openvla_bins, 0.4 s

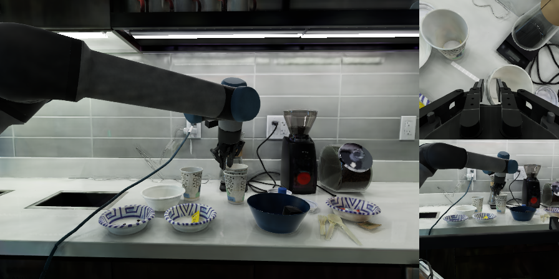R 59 85 835, -4 83 55, 83 -28 48, 21. Camera 319, 0 -99 -10

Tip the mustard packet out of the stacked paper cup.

129 99 108 128 128 128 65
